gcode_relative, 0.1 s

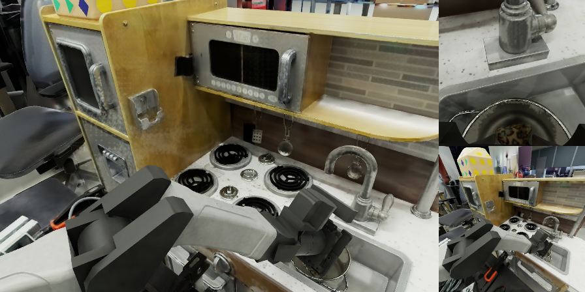R 633 -207 -29, 76 -18 -62, -24 -97 -1, 50. Camera 202 -324 543, 61 57 -55, 66 -75 -5

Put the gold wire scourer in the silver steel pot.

G91 G1 X-7.9 Y1.6 Z26.1 A0.0 B-0.2 C0.1 S50.4
